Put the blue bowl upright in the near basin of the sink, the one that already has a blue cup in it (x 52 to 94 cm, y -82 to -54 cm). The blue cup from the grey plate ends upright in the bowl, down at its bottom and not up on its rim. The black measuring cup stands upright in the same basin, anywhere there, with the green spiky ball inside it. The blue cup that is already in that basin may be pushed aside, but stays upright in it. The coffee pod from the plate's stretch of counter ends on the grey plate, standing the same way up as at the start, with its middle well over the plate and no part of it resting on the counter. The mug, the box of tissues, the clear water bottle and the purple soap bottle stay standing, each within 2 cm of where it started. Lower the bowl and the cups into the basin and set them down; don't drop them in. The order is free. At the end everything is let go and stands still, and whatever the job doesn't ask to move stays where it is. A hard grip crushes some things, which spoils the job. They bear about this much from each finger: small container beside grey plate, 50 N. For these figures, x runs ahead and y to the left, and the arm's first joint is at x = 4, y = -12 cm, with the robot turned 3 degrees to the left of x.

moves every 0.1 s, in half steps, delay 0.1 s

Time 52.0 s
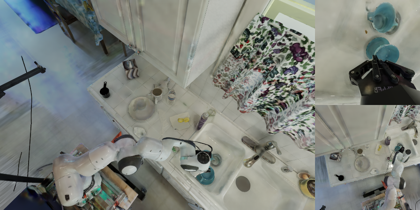C563 R583828282517598488597481483003e464715293

R511540505
R509542504
R510544503
R510544503
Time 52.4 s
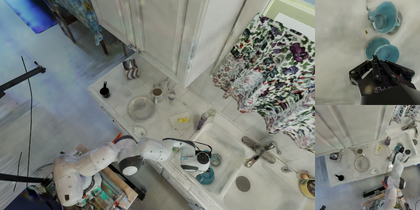C563 R583830282517598488597481483003e465717293

R510538503
R509530504
R509526504
R509522504
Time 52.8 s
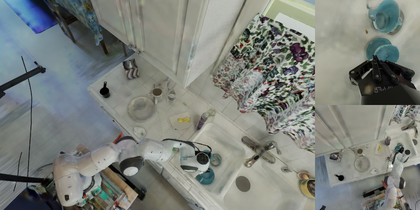C563 R584833282517598488597481484003e465719292

R507522504
R507522504
R506522502
R504516501
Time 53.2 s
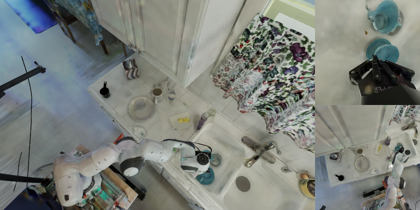C563 R584835282517598490597481482003e465720292

R502508501
hold
R499496504
R497494503
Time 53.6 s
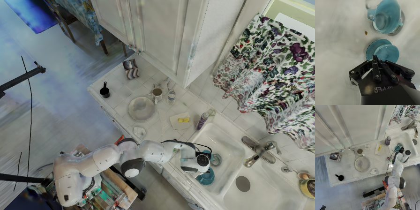C563 R585836282517598491597481483003e466722291

R496496501
R494498498
R494498498
R494498498
R494498498
R494498498
R494498498
R494498498
R496498499
R496498499
R496498499
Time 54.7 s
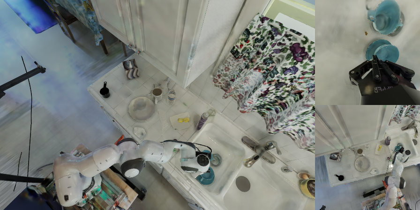C563 R585836282517598491597482483003e466722291

R496496499
R496496499
R500498500
R503500503
R503508503
R503514503
R505514503
R505520503
R506526502
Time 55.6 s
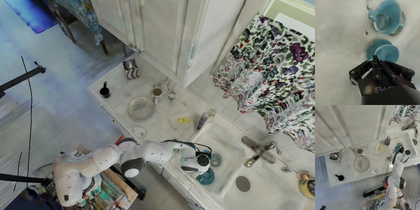C563 R584836283516598491597482483003e466722291

R508526502
R508530500
R512532501
R514528502
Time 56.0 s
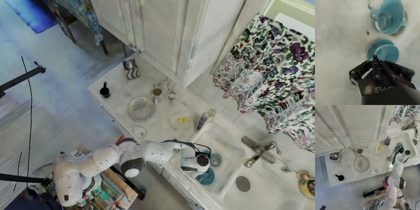C563 R583838283515598491597483483003e466723291

R516530502
R520530503
R520528503
R522530504500502494497
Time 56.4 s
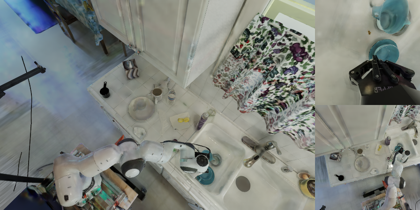C563 R582840282514598491597484483003e466724291

R522530504500502494497
R522532504500502494497
R524532504500502494497
R524534504500502494497
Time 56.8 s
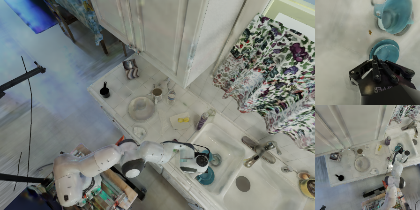C563 R582842282514599490597484484003e466726290

R523534506500502494497
R523534506500504494497
R521534506500504494497
R522534504500504494497
